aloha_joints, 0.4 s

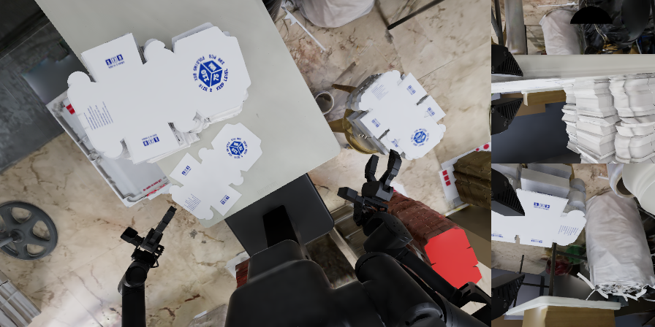R joints 85 -24 -5 -136 15 42 -43, 48 -516 6, 53 -71 -46, 25 -39 89, 75. L joints 30 63 -11 -84 95 31 -67, 250 282 4, 41 -91 -5, -7 -8 99, 29. Camera 435 -162 781, -21 12 -97, -51 -86 0
[0.529, 1.099, -0.200, -1.464, 1.651, 0.549, -1.173, 0.27, 1.481, -0.418, -0.095, -2.368, 0.265, 0.734, -0.755, 0.70]

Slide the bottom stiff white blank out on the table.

[0.382, 1.012, -0.281, -1.404, 1.666, 0.666, -1.138, 0.16, 1.481, -0.418, -0.095, -2.368, 0.265, 0.734, -0.755, 0.70]
